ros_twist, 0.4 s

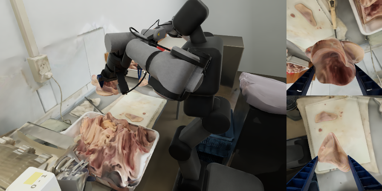R 313 -30 180, 1 38 -92, 97 -21 -7, 69. L 362 278 284, 45 -26 -85, 52 86 1, 82. Camera -89 910 677, 34 -78 -52, -92 -40 0

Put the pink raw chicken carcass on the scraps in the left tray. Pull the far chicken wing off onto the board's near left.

right_twist: {linear: {x: 0.000, y: 0.000, z: 0.000}, angular: {x: 0.00, y: 0.00, z: 0.00}}
right_gripper: {position: 0.029}
left_twist: {linear: {x: -0.151, y: 0.312, z: -0.047}, angular: {x: -0.01, y: 0.02, z: 0.69}}
left_gripper: {position: 0.042}
